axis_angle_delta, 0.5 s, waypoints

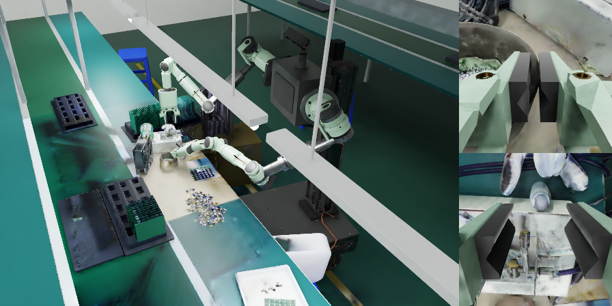R 493 -470 128, 0 0 -100, -99 10 0, 37. L 532 -236 70, 36 -75 -56, -84 -52 16, 6. Camera 867 1535 1282, -28 -78 -56, -94 34 0

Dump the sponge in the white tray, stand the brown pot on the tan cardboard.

right rotation: 0.31 -0.75 0.58 0.1; gripper: 3.9
left position: 0.1 0.0 3.4; rotation: -0.83 -0.46 -0.30 0.5; gripper: 0.0
